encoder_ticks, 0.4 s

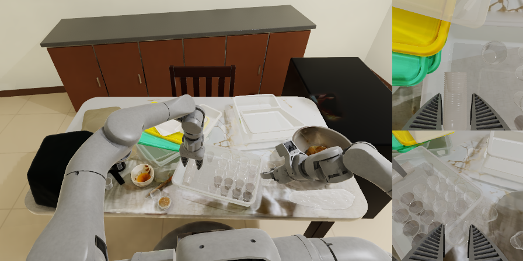R joints -114 -74 32 -134 106 -61 -31, 452 -273 129, 55 21 -81, 35 -94 0, 41. L joints -12 3 122 -54 -155 51 44, 592 17 45, 19 4 -98, -31 -94 -10, 52. Camera -112 41 914, 73 -5 -68, -9 -100 -3
753,1206,2408,527,3250,1353,1698,41,1915,2088,3438,1433,279,2627,2547,52

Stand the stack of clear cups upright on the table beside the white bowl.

753,1206,2408,527,3250,1353,1698,41,1944,2064,3447,1486,309,2645,2515,48
